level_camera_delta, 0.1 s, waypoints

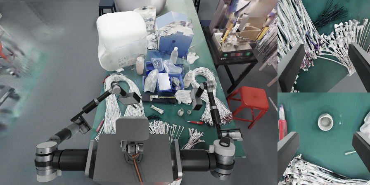R 436 1183 638, 1 100 0, 1 0 100, 50. L -8 1141 611, 55 82 -15, 80 -57 -19, 43. Camera 1301, 0 84 55, 100 0 0

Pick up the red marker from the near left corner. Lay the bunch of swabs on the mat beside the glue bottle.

R500500500500500500499 L500500500500499499501
